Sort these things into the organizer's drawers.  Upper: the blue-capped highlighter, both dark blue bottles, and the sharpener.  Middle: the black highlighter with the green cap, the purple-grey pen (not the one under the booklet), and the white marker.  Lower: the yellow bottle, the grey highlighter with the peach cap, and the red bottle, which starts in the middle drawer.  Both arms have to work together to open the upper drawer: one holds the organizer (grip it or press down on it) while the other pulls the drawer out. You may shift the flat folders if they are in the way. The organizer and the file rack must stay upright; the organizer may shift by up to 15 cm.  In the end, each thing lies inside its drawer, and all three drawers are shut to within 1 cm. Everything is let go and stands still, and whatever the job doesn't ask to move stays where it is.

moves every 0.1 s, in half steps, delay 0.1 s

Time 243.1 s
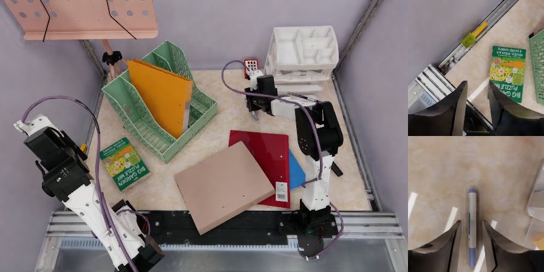C560 R544726421475566570594500533032 L394664330443558558572500570030

R494526496496498497500
R494530496494498496500
R494532496494498496500
R494538496494498496500
R494544496492498497500
R495544498492498497500
R495538498494498496500
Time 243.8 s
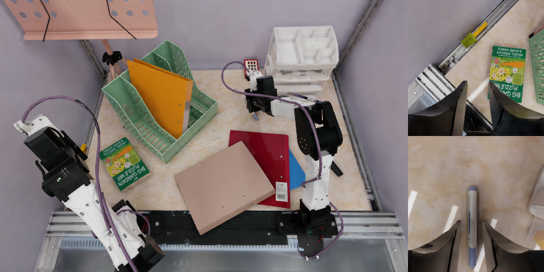C560 R544728421475568569594500533032 L394664330443558558572500570030

R493528499
R492522502496498497467
R494520501497498499467
R494520501497498499478
R494520501497498499491
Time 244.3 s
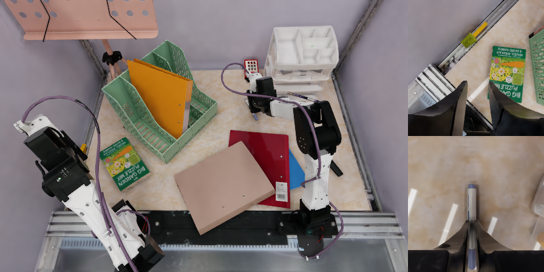C560 R544730420476569568594501533009 L394664330443558558572500570030

R494518501497498499491
R496518500497498499491
R496518493
R497518490
R499518489494500496491
